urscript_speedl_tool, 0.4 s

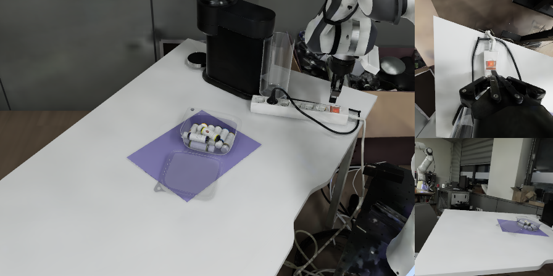R 403 877 1208, -2 100 1, -26 1 -97, 3. Camera 962, 0 65 76, 100 0 0

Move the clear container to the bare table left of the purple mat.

speedl(in_tool([-0.087, 0.074, -0.023, -0.07, -0.07, 0.49]), a=5)
rq_move(111)
